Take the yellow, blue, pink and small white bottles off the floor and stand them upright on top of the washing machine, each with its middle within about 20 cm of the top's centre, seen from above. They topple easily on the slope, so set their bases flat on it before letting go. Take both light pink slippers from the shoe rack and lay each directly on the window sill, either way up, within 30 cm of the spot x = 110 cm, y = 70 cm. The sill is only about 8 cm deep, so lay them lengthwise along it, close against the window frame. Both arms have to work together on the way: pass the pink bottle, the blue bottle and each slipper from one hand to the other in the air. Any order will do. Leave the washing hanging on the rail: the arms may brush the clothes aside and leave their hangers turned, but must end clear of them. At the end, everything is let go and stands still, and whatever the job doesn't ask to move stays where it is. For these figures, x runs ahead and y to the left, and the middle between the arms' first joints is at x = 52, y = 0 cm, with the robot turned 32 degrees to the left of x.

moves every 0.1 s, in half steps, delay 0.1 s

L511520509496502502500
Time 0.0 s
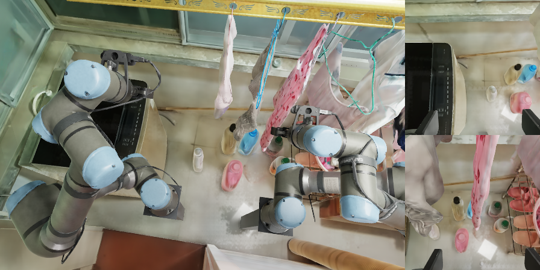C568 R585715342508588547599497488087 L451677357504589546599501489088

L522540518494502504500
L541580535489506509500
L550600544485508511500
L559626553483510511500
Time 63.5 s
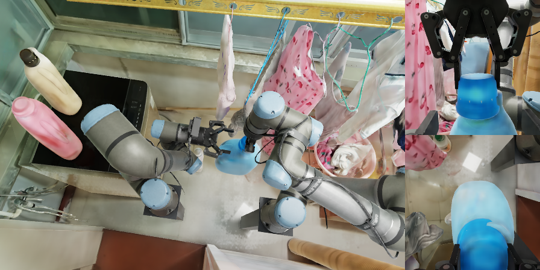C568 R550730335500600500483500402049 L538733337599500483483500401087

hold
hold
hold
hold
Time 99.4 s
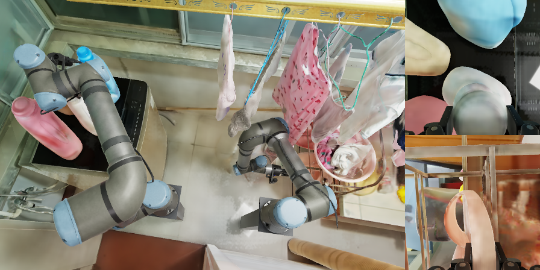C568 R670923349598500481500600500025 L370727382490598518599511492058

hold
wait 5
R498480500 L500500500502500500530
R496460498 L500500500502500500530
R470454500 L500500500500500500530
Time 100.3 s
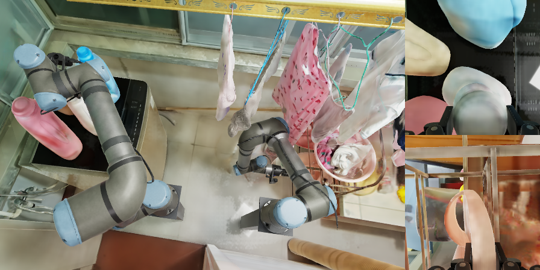C568 R670922349598499481500600500025 L370727383490598518599511492061

R444466503 L500500498500500500524
R408482504 L500500498500500500510
R392490501
R376496502
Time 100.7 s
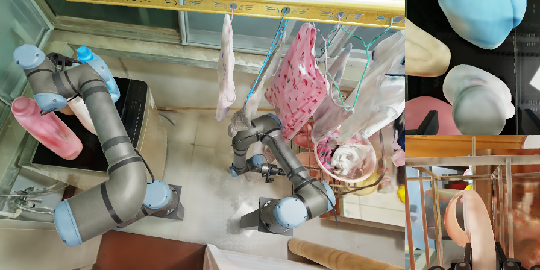C568 R659916349598499481501600500025 L370727383490598519599511492088

R370498501
R366498503
R364496503
R367498497498492494490
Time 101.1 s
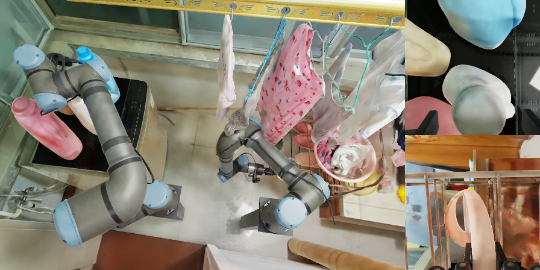C568 R636915349598499481501600500025 L370727382490598518599511492088

R367502489495484488490
R377478470490470481490
R386450457488462479490
R405400464487470491490
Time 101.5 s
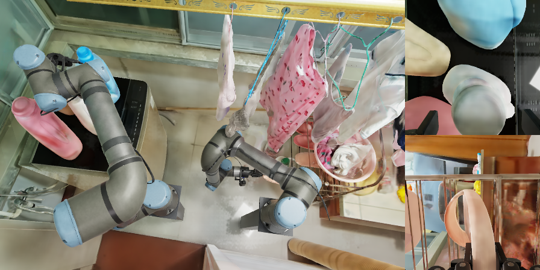C568 R615915347599493490506600497025 L370727382490598518599511492088

R416374477490484505490
R425352492492500521490 L502476496
R428352498494504525490 L505452492
R430350502494508529490 L507424487
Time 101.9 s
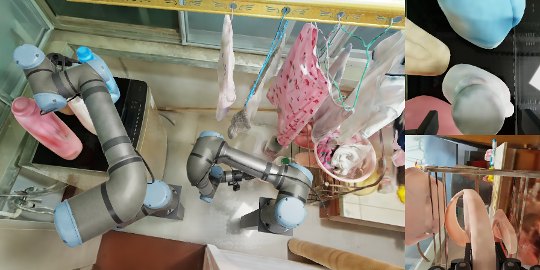C568 R598891342600494503506599491025 L371725382491598518599511492088

R430352500495508531490 L507418485
R430352498495506533490 L523416486500502500476
R429352496495502535490 L539420485502506498476
R431352494495500535490 L589440485503520494476
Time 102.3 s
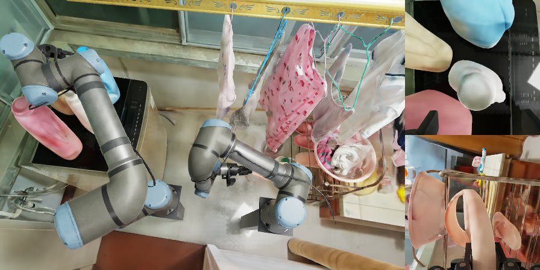C568 R586864341599513499487598488025 L373711379491598518599511491079

R431352492495498537490 L625458482507530489492
R435350491493496539490 L659486483509540485500
R435348489494492543490 L663500484511540483500
R439348487492488545490 L667516484510542481500
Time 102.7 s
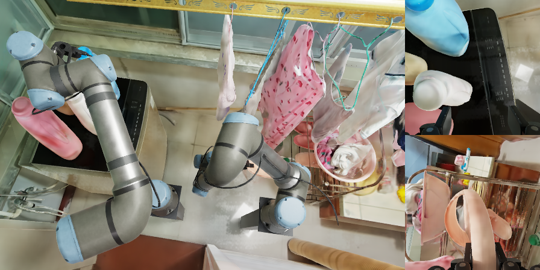C568 R574837340593536500465592484025 L396704376502597523596505474063

R441348485492486547490 L665520484510540481500
R445348485490482547490 L665526482510542479500
R447346484488480549490 L663530482512542479500
R451344484484474551490 L663534478512544477500
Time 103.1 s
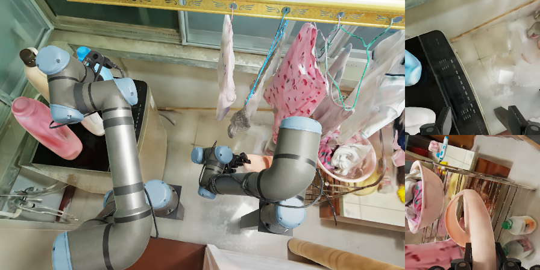C568 R564810337579561505442577474025 L425708373520594527586496450063

R457344486480470552490 L663534476514542477500
R463348489478464550490 L662534474512544475500
R469352491476460546490 L662536472514544475500
R477360488473456542490 L660538467512546475500
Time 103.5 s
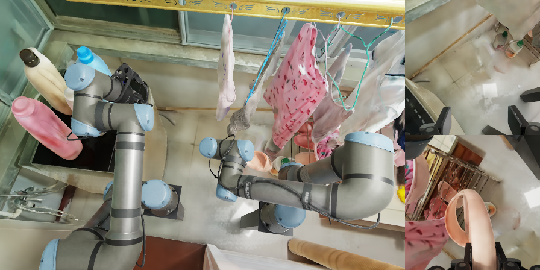C568 R556782335555583509428552453025 L455715368541587526568489428063

R483364487471454539490 L659538463514546475500
R491370487471452535490 L657538457512546473500
R495372486473450534490 L657538455512546471500
R499376486477448532490 L654538447512548471500
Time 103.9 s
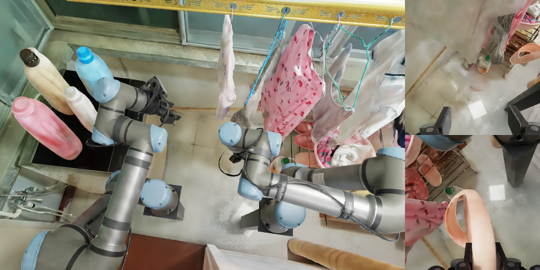C568 R554758333531595505437525426025 L483722362561577517543486411063

R501376488479446532490 L654536443514548471500
R501380494484444529490 L649536431516548471500
R500382498488444529490 L646536426516548471500
R498404502494452525490 L632534423516546473500
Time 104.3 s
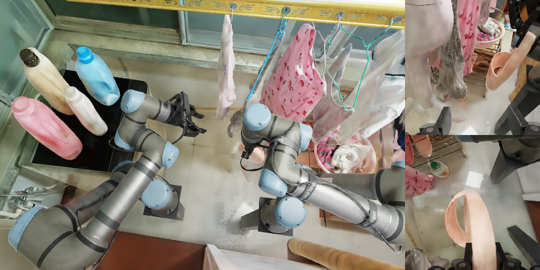C568 R554737331511599500463504407025 L511728351577563503512490401063

R498424504498462520490 L622532426514542477500
R500462504501480510490 L589524438512532481500
R500482502500492504490 L564518451509524487500
L528508478503510494500
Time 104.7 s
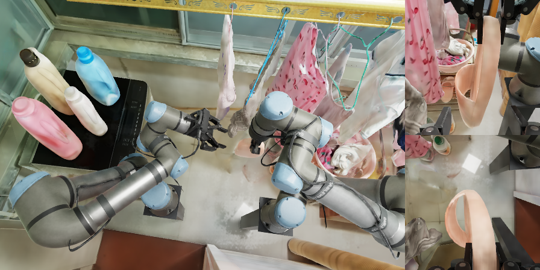C568 R553725331501600500483500401025 L530733339584553489488498401063

L513504489
hold
hold
hold
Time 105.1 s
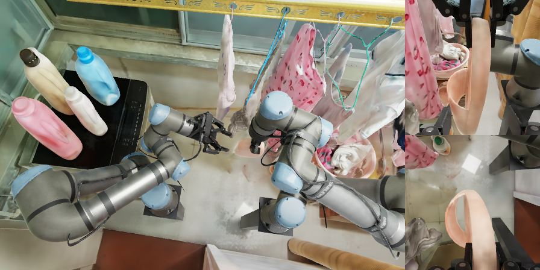C568 R553725331501600500483500401025 L533734336585551486483500401063

hold
hold
hold
hold
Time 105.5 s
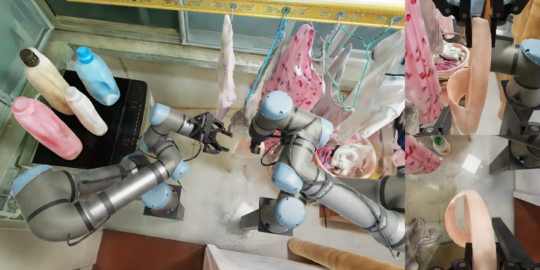C568 R553725331501600499483500401025 L533734336585551486483500401063

hold
L516506497
L529512492498500500500
L543520486
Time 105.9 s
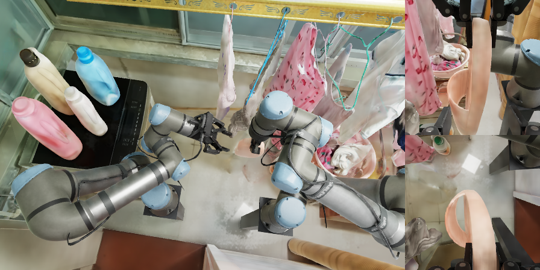C568 R553725331501600499483500401025 L535735336585551486483500401063

L543522488
L541522491
L536522493
L530518494
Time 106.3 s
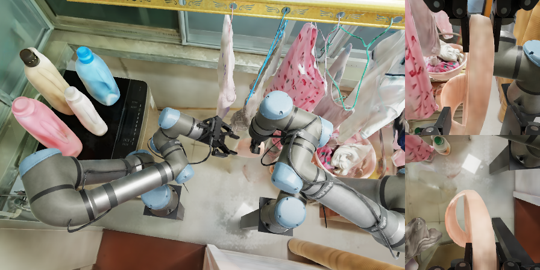C568 R553725331501600499483500401025 L542738334585551485483499401063

L528518496
L516510497
L508506499
L500500500498500500460
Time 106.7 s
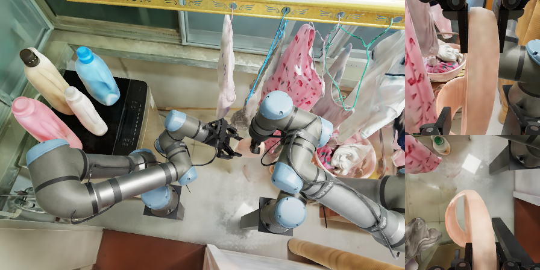C568 R553725331501600499483500401025 L547741333585551485483499401063

L500500500498500500460
L498498500500500500460
L498496500500500500460
L500498500500500500467
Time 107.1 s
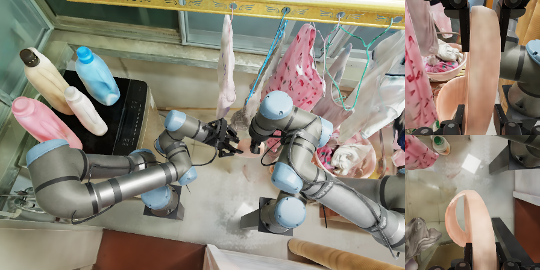C568 R553725331501600499483499401025 L546741333585551485484499401034

L500498500500500500467
L500498500500500500467
hold
hold
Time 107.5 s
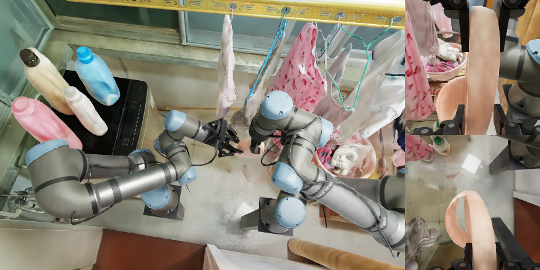C568 R553725331501600499483500401025 L546741333585551485484499401033

hold
hold
hold
hold
